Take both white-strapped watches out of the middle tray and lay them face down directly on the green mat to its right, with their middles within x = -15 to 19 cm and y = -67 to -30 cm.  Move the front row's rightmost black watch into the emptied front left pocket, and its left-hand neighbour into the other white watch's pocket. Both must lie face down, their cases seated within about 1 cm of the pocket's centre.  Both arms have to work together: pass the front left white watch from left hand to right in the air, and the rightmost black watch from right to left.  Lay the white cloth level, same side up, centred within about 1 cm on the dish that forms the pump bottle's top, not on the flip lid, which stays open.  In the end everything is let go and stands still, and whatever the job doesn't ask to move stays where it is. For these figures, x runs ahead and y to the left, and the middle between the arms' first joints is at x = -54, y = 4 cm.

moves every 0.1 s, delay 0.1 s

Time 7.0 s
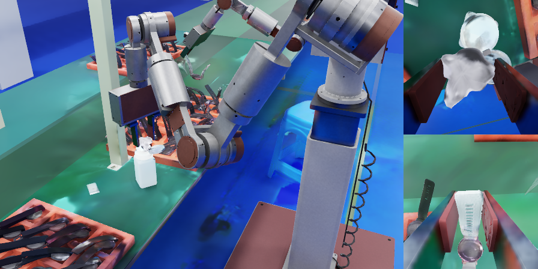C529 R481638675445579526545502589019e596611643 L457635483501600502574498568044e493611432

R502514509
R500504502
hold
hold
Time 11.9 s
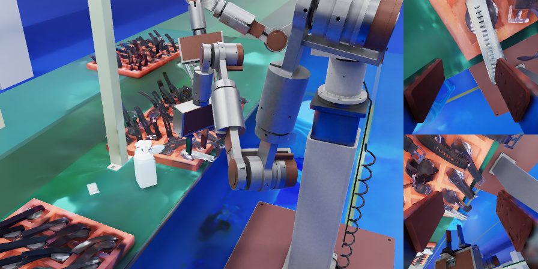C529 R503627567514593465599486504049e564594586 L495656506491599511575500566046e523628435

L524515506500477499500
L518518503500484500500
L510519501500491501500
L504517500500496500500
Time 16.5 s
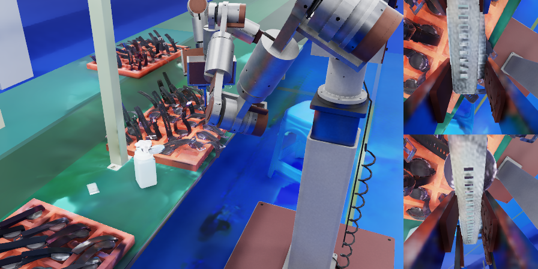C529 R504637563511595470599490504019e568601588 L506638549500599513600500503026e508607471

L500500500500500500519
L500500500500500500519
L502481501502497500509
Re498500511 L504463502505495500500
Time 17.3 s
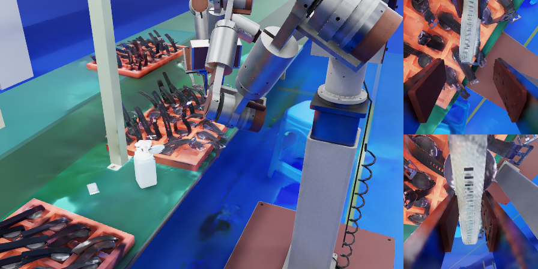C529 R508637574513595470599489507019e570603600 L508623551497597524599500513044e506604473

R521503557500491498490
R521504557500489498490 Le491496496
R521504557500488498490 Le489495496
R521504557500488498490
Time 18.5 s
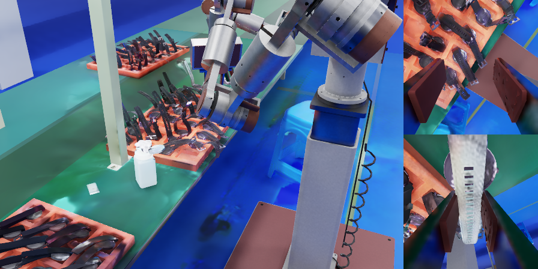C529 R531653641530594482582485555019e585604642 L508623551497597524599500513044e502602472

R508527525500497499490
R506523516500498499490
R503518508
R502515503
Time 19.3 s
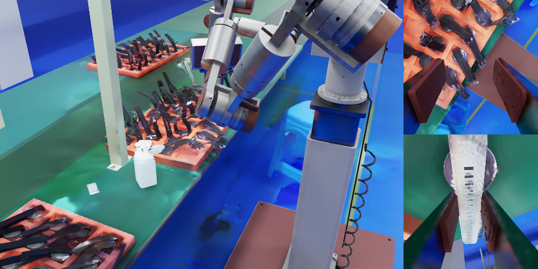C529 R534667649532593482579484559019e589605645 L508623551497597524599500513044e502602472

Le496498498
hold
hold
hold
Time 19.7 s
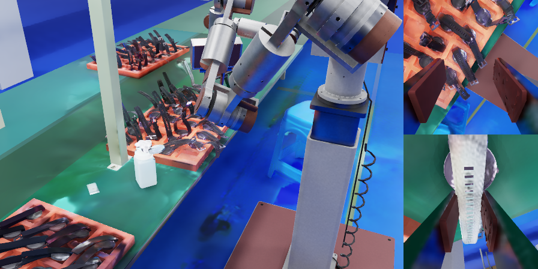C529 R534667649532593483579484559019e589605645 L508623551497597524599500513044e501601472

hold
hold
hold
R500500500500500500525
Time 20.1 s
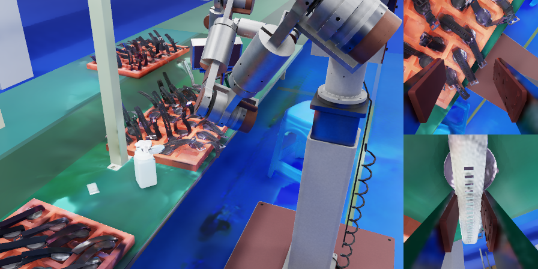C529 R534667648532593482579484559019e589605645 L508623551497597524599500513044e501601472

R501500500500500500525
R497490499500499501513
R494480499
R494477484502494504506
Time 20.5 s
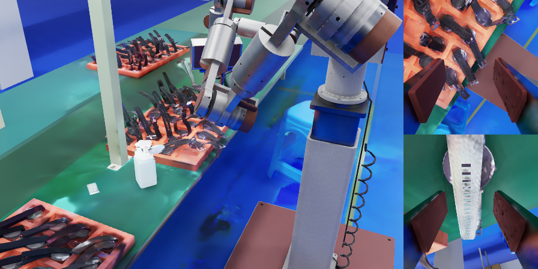C529 R533664648532593482579484560043e589606644 L508623551497597524599500513044e501601472

R494477470503489507506
R496479454503485511500
R497480444503483514500
R497485444501486510500
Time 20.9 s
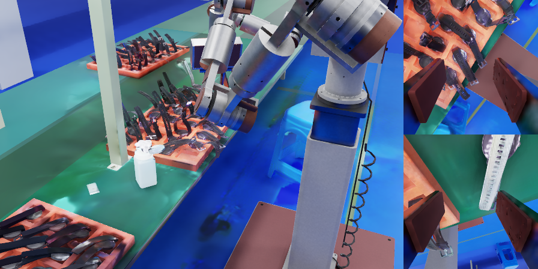C529 R530654631519598493567493574049e590609639 L508623551497597524599500513044e501601472

R494489449500490506500
R492493460500494503500
R491496470500497501500
R495498485
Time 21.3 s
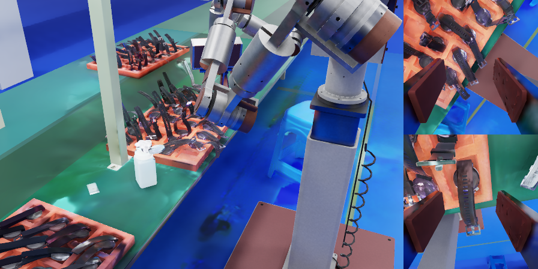C529 R527651613514599494559496581049e588612632 L508623551497597524599500513044e501601472

R499499495
hold
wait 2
R503511502501497500495
R506523505501495500495
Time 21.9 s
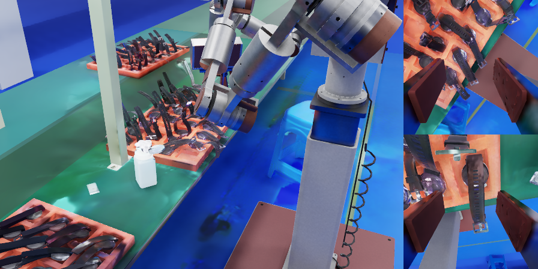C529 R527651612514599495558496581047e588613630 L508623551497597524599500513044e501601472

R506525504500497500500
R505522502500498500500
R504517500
R502512500
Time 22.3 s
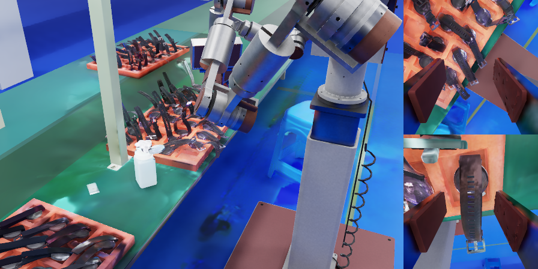C529 R529660613514599496555496583045e592615631 L508623551497597524599500513044e501601472

R501506500500500500465
R501502500500500500465
R500501500500500500482
R500500500500500500491
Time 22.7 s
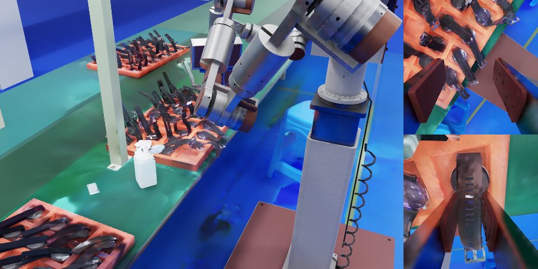C529 R529662613514599496555496583019e593616631 L508623551497597524599500513044e501601472

R500500500500500500491
R500500500500500500491
R499495499
R498490497
R498482493500502500490
R498476490
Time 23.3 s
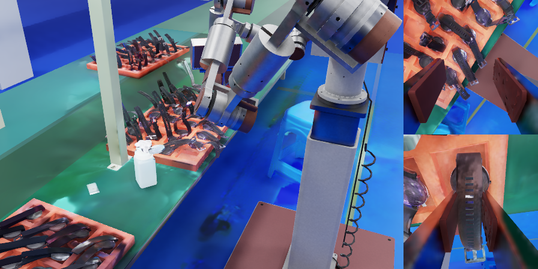C529 R529659612515599496556495583019e591615629 L508623551497597524599500513044e501601472

R494467478500512500490
R491460469500523500490
R483462459500528501490
R476468454500531501490
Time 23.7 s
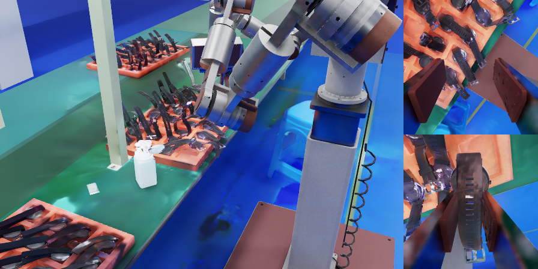C529 R525644601513599492578495562019e583612620 L508623551497597524599500513044e501601472

R472476450499530501490
R471481449499528500490
R473486450500524500490
R474489453500521500490
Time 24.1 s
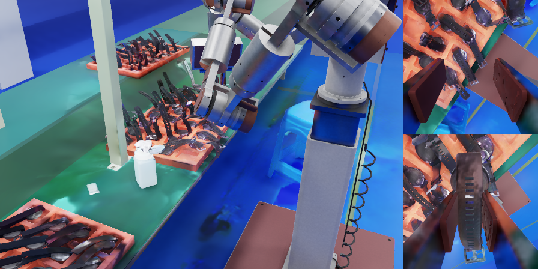C529 R513636581508599488597495524019e574607603 L508623551497597524599500513044e501601472

R480493464500515500490
R485495473500511501490
R493498486500506500490e496495497
R499499497e498498506
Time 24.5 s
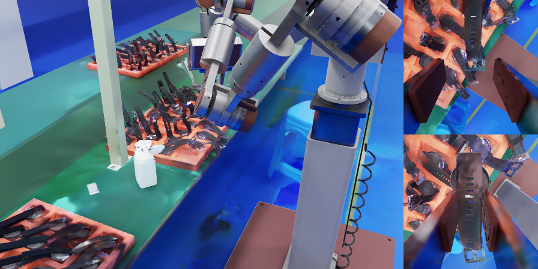C529 R506634569505599487600496506019e569603593 L508623551497597524599500513044e501601472

hold
hold
hold
L501511502501500500500
L501521505502499500500
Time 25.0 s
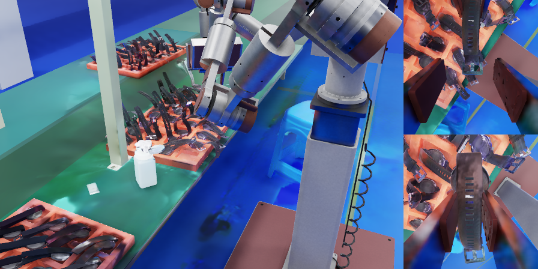C529 R506634569505599487600495506019e569602594 L508624552497597525599500513044e501602471

L500524504502499501500
L499522503
L499516502
L499512502e510508499
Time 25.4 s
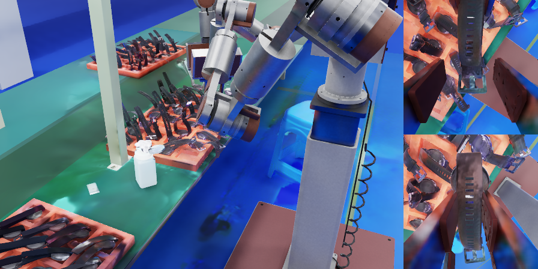C529 R506634569505599487600495506019e569602594 L508632553496596527599501514044e503606467

L500507502500500500466e511507501
L501502501500500500466
L500500500500500500483
L500500500500500500490
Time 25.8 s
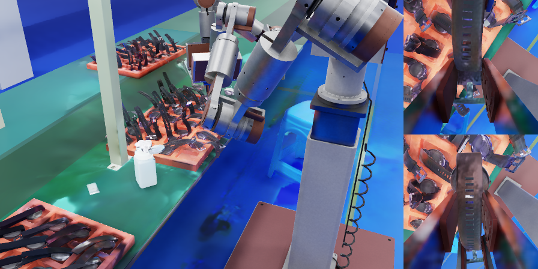C529 R506634569505599487600495506019e569602594 L508634554496596527599501513021e505608467

L500500500500500500490
L499500500500500500490
R500500500500499500525
R499500500500499501525
R499492503500499501513
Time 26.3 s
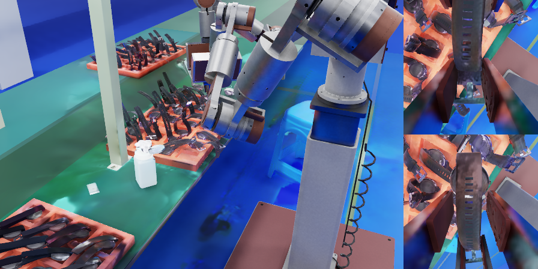C529 R506634569505599487600495506043e568602595 L508634554496596527599501513021e505608467

R499484507501498500500
R499490519507493501500e491491520
R500499529512489502500e494495527 Le506503502
R501508542518484504506 L497501481500498500490e507511489
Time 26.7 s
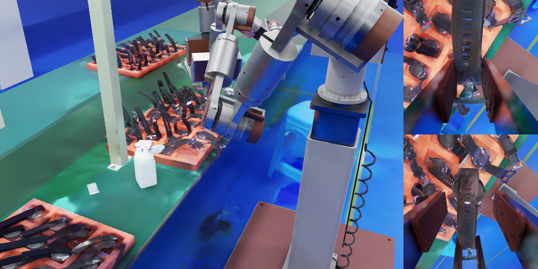C529 R506631577505600497599495515043e567601601 L508634554495596527599501513020e506609465

R501513549523480506506 L495502462500495500490
R501517553524479508500 L495506446498483500490
R501518553523479510500 L497508438496471501490
R502518549520481510500 L499511440495465501490e536527482
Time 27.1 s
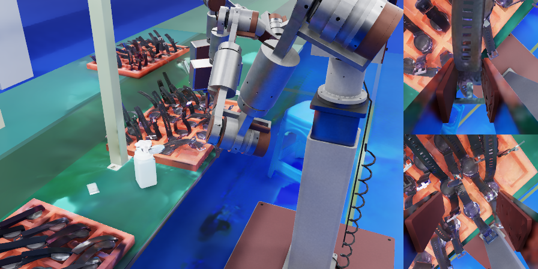C529 R507636598490595529590496544049e572604615 L505636533489597523592502538020e511616457

R502516544518482510500 L501513444494463500490e541525488
R502512535513486509500e531518529 L501518451496466498490
R501510526509490507500e528515521 L499522456498468498490
R501506513505495504500 L495524469498475498490
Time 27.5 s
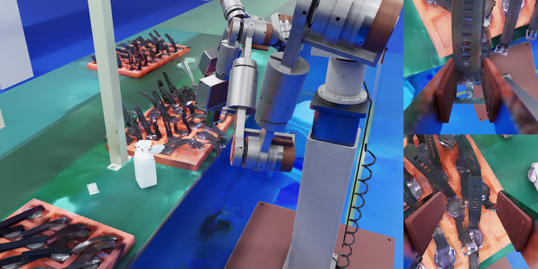C529 R507642612470585543579496561049e583610628 L505643513482598510561504579020e523625450

R501502503 L493523482498482497490
L495513492499491498490e513505497
L499504497e509502501
hold
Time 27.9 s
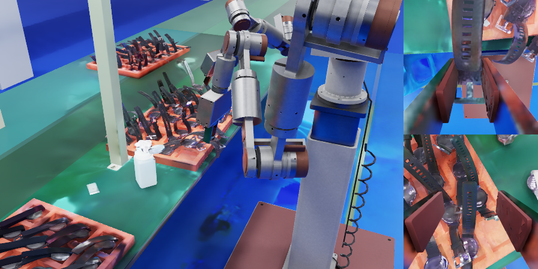C529 R508642614469584545578496562049e586612630 L503648508483598505548504588020e529628446

hold
hold
R496510503499501500495 L500510497500497502490
R494521507499502500495 L500521495501495503490
R495523508 L499524497501497503490
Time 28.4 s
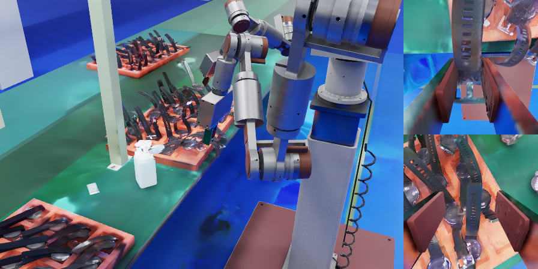C529 R506645614468584544578497562045e587612630 L502652507480598505544504590020e531629444

R496521508500502499500 L498521501500499503490
R496516506 L497517503500500502490e513504494
R496510505 L496513504501500502490e514504497
R498505503500500500465 L497511503
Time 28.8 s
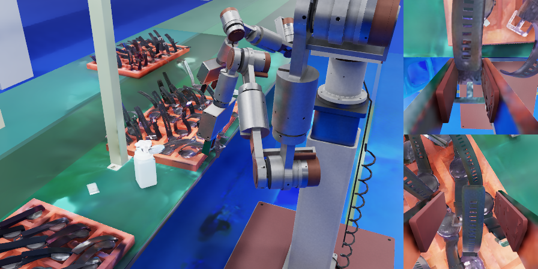C529 R504652617470584545579496561045e589614630 L501660509477597506544505590021e535631439

R500502501500500500465 L498510502500501501490
R500501500500500500482 L499508501
R500500500500500500491 L499507500500500501490e511502497
R500500500500500500491 L500504499e510502499
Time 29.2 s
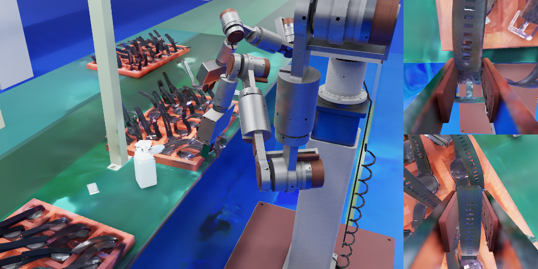C529 R504653617470584545579496561019e589614630 L500663509475597507545505589020e536632438

R500500500500500501491 L501501499
hold
hold
hold
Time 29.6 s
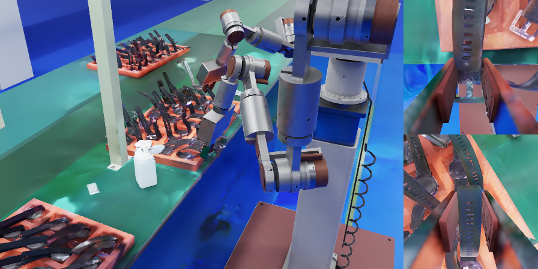C529 R504653618470584545579496561019e589614630 L500663509475597507544505589020e538632438

hold
R501497502502503499490 L500500499500500500524
R501493503503506498490 L500500500500500500524
R502491501503507497490 L500493500500500500512
R501490502504507497490 L500486500
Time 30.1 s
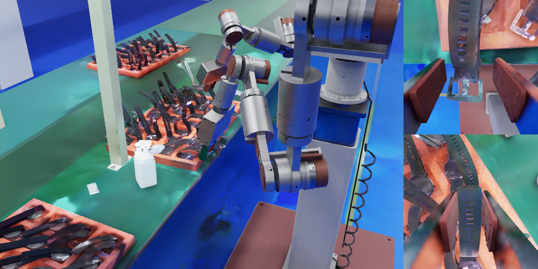C529 R505651618476583550583492555019e586613628 L501663509475597506544505590044e538632439

R500492502504505498490 L496481501e501498513
R500494501504503498490 L492479501e498496515
R499496500504500497490 L487475500501498499516
R498497499504497497490 L482472499501498498516
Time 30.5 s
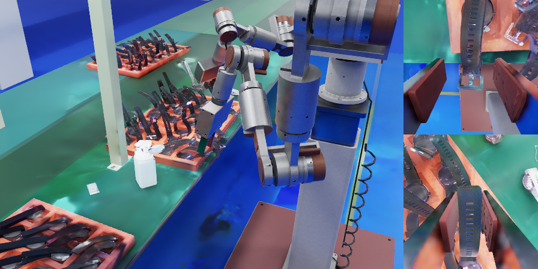C529 R505649619481581555586486550019e582610625 L498654509476597506543505590054e536630444

R498498497504494497490 L477470499501499498505
R498499496504492497490 L475470498501499498500
R499498495504490498490e505505498 L474470498501499498500e465485513
R500496495505488499490e508507499 L474470498501498498500e462483511
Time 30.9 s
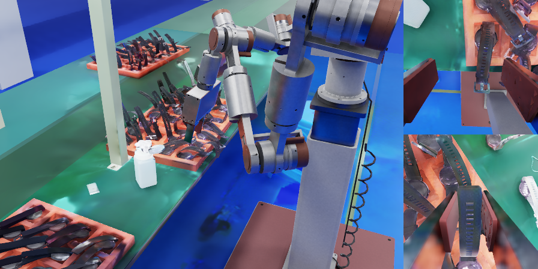C529 R504648618479579558579479558019e581610625 L488642508480598507542502591060e527625451

R503494495504487500490 L473471497500499498500
R505492495502486502490 L475473498500499498500
R506491499499487503490 L480477499501499498500
R507489502496487503490 L483481499e474486502
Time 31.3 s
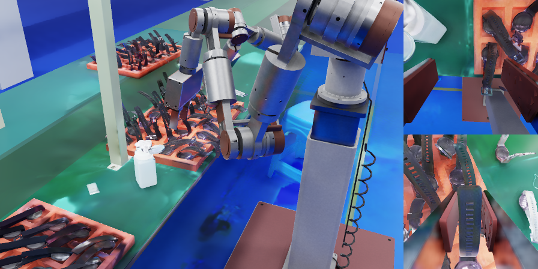C529 R506645615466576555566479572019e585612629 L478631507483598507540501592060e514619455

R500488504492489501490e516503520 L487485498500499499500e475487497
R494488504490492499490e509499514 L488487498
R480480497489497500490 L493494499
R468474492490500500490 L498498500
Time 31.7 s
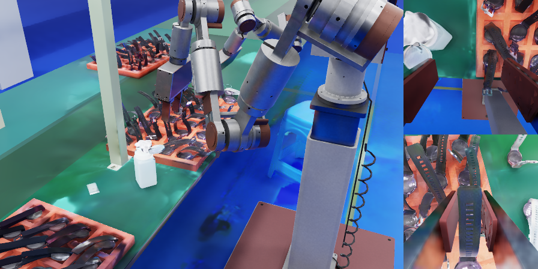C529 R503639616459582539558490581019e587610634 L474626507483598507539500592060e507615455

R459470484493503502490 Le490497492
R455468480495506503490 Le487497490
R452476476497507503490e463481457
R450485474498507502490e466482450
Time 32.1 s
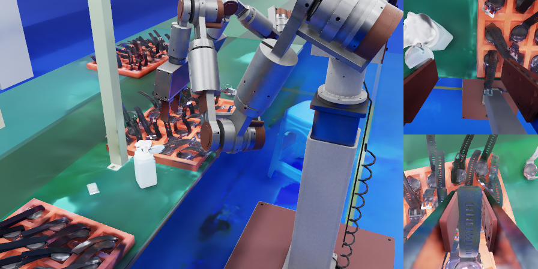C529 R484627609459584536564499577019e573602624 L474626506483598507540500592060e504614453

R449494470498508502490
R446496469499509502490 Le488496490
R450501470499508502490 Le487495489
R454503471498507503490
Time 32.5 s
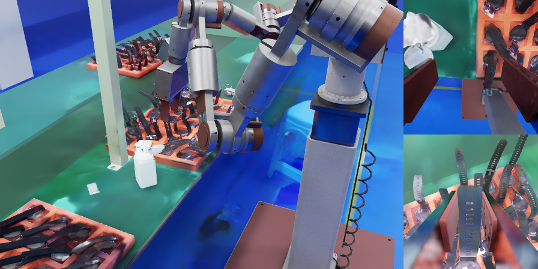C529 R463627598462584539573501568019e560591605 L474626506484598507539500592060e503613452

R465505477498505502490e484473460
R473503482499503502490e489477467
R487502490 Le491496492
R496498497 Le492497493
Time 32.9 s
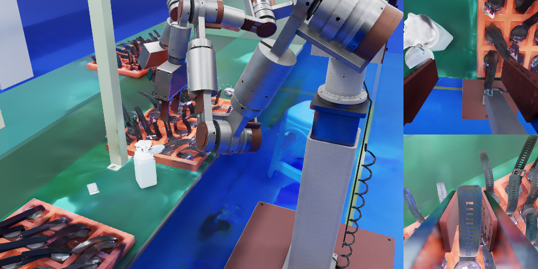C529 R452630590463584539577504563019e554582593 L474626506484598507539500592060e502613451

hold
hold
hold
hold
hold
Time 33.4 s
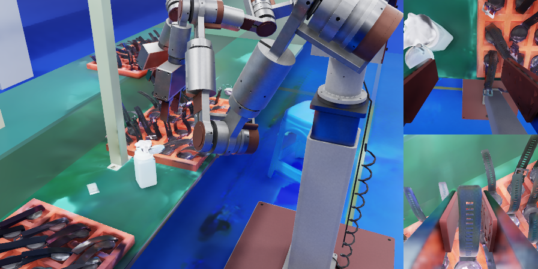C529 R452629591463584539577504563019e554581592 L474626506484598507539500592060e500612450

hold
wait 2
R504514502498507500490
R508526504497513501490
R504528501499507500490
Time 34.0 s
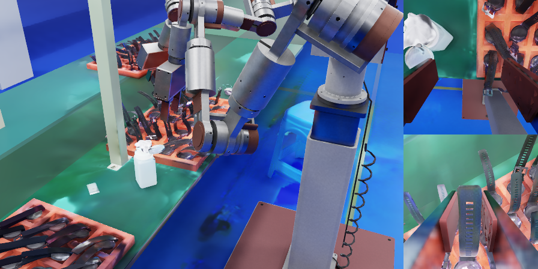C529 R453633592466584541583507555019e554581591 L474626506484598507539500592060e500612450

R498526495
R492523490500495500490
R489522488501490501490
R491519489501491501490
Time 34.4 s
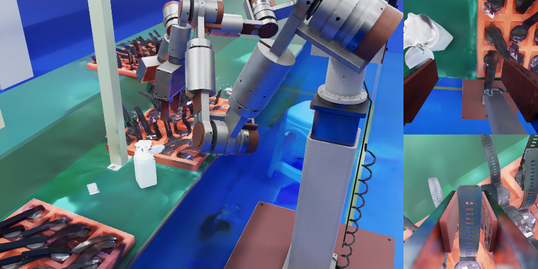C529 R449643589463584540580507560019e554582588 L474626506484598507539500592060e500612450

R494517491501494500490
R496513494501496501490
R497510498501496502490
R498509498
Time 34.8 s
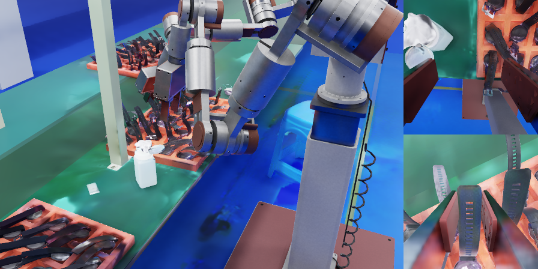C529 R448650586459583537575507566019e554583589 L474626506484598507539500592060e500612450

R500509499
R500504499
hold
hold
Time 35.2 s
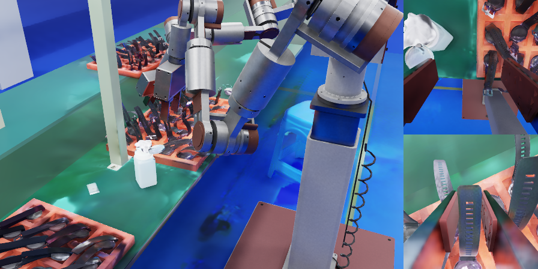C529 R448652586458583537574507567019e555584589 L474626506484598507539500592060e500612450

hold
R500500500500500500520
R499500500500500500520
R505487495500500500510
R511474490
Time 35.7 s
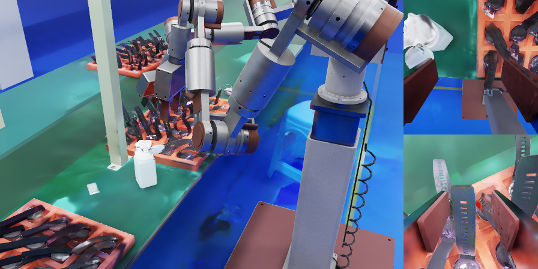C529 R449651585459583537574507567038e555585590 L474626506484598507539500592060e500612450

R514465489500500500517
R516460488500500500517
R513466490500500500506e503504497
R509474492e503503493
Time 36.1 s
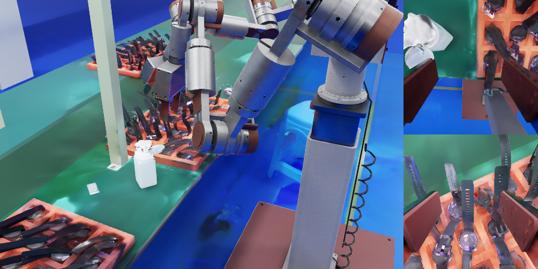C529 R454634580457583537574508567055e556586592 L474626506484598507539500592060e500612450

R505488496
R501497499
hold
hold
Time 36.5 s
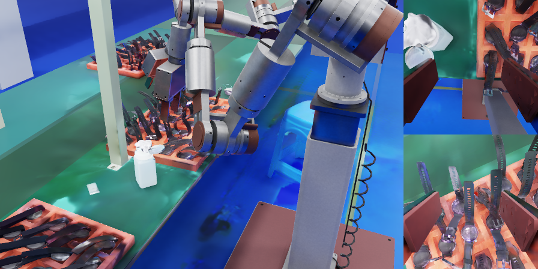C529 R456631579458583537574508567055e556586591 L474626506484598507539500592060e500612450

hold
hold
hold
hold
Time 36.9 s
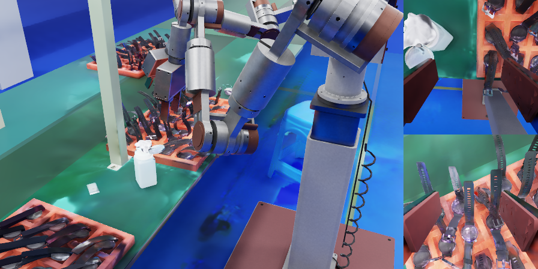C529 R456631579458583537574508567055e556586590 L474626506484598507539500592060e500612450

hold
hold
hold
hold
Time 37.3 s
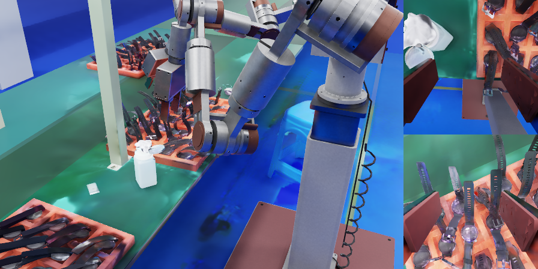C529 R456631579458583537574508567055e556586590 L474626506484598507539500592060e500612450

hold
hold
hold
hold
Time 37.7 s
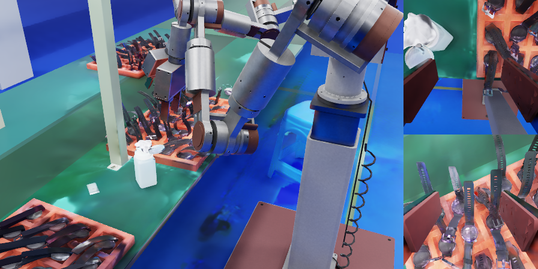C529 R456631579458583537574508567055e556586590 L474626506484598507539500592060e500612450

done
